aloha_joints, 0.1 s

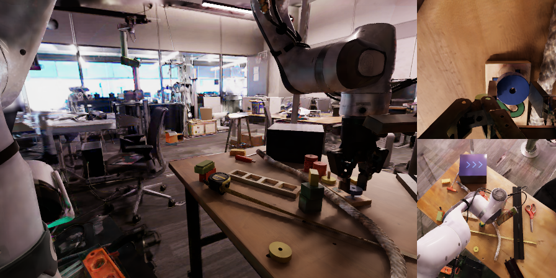R joints -10 31 -6 -105 4 136 -77, 624 -175 39, 0 -1 -100, -85 53 0, 35. Camera 69 -308 265, 62 75 -22, 77 -64 -3
[-0.170, 0.540, -0.112, -1.836, 0.064, 2.380, -1.337, 0.44]

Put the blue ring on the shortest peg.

[-0.172, 0.549, -0.110, -1.832, 0.070, 2.387, -1.338, 0.31]
